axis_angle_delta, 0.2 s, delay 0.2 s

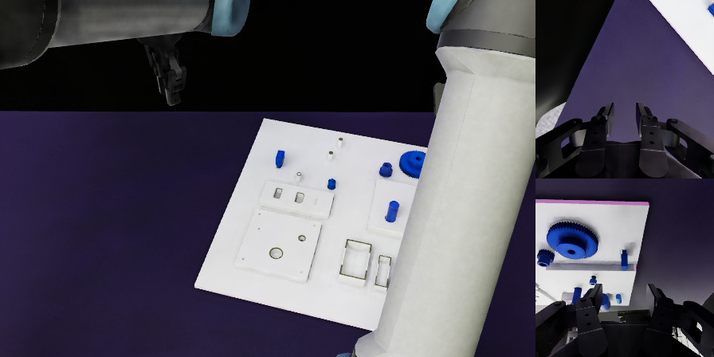R 534 -334 84, -69 18 -70, -25 -97 0, 49. L 620 158 128, 0 0 -100, -87 -49 0, 26. Camera -115 -3 713, 67 0 -74, -1 -100 0

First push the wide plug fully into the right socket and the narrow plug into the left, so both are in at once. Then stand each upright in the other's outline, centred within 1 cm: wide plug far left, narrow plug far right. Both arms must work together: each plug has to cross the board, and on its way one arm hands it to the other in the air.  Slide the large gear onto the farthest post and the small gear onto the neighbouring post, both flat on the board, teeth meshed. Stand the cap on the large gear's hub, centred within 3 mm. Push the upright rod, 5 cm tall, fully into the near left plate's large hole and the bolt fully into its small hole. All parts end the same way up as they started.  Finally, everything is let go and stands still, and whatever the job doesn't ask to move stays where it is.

right position: 0.3 0.0 1.5; rotation: -0.22 -0.97 -0.09 0.6; gripper: 4.9
left position: 0.0 0.0 0.0; gripper: 2.6
